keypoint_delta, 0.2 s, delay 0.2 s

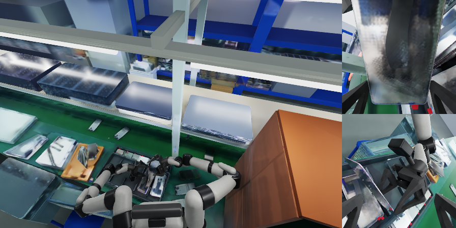R -129 997 407, -89 42 -19, -43 -61 67, 88. L -182 1105 430, 93 35 -6, -33 78 -53, 75. Camera 1264, 0 74 67, 100 0 0

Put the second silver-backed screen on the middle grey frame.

R509509491484478490496470503 L490516483541430521487453528
